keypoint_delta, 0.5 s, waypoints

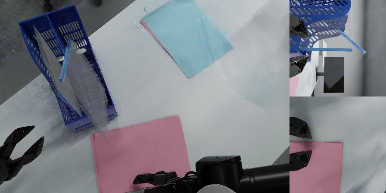R -26 986 3, -66 75 -3, -20 -14 97, 29. L -316 838 154, 72 -17 67, 68 0 -73, 40. Camera 1006, 0 95 31, 100 0 0

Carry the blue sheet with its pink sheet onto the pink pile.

R521471550492498515504498525 L499501501504498494499498501
